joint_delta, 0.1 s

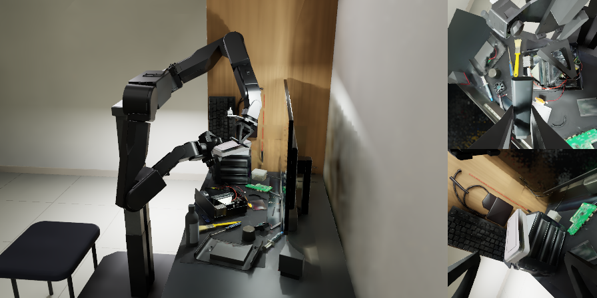R joints 5 18 43 -131 -60 -25 26, 269 37 249, 57 80 -18, 39 -45 -80, 99. L joints -64 -168 39 97 30 -23 30, 369 -3 299, -29 -56 -78, -46 79 -40, 20. Camera 477 -1704 884, -10 93 -34, 99 10 0

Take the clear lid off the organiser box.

R406434644502685363625501 L528496498506529448421489
